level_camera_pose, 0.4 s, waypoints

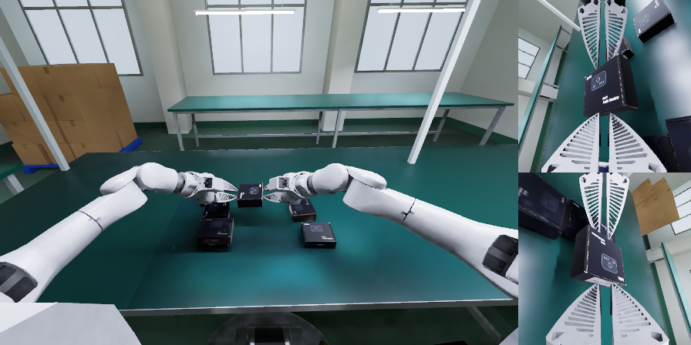R 24 465 654, -53 57 63, 3 -73 68, 17. L -102 469 656, 57 58 58, -2 72 -69, 14. Base. Camera 599, -1 50 87, 100 1 0
R506616413447557563503427568017 L475617414557558558498572431014 B500500500

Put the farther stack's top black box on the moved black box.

R519617415446557561501427569018 L487619414556558559499572430014
